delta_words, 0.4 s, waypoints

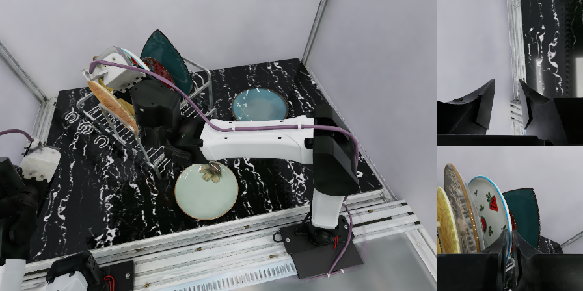R -162 361 445, -33 -11 94, 85 -48 24, 5. L -463 516 216, -57 54 62, 73 67 8, 36. Camera 716, 0 82 57, 100 0 0

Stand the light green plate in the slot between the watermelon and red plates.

R right 13 down 14 near 5 tipnear 2 cw 2 tipright 5 open 15 L right 1 tipaway 0 close 1
